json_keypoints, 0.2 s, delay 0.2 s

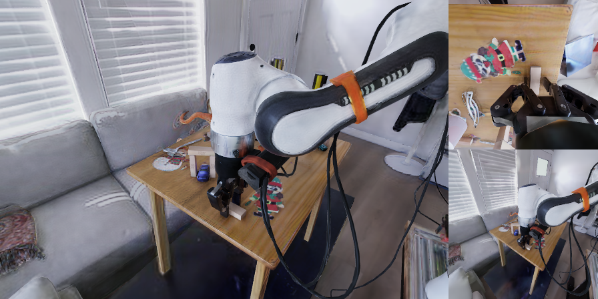R 552 237 14, 0 0 -100, 6 100 0, 46. Camera 339 587 433, 47 -71 -53, -83 -56 1
{"arm": {"points": [552.2, 237.8, 133.9, 550.2, 204.2, 14.1, 554.3, 270.4, 13.8]}}

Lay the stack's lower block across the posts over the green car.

{"arm": {"points": [552.2, 237.8, 133.9, 551.5, 225.6, 14.0, 553.0, 249.0, 13.9]}}
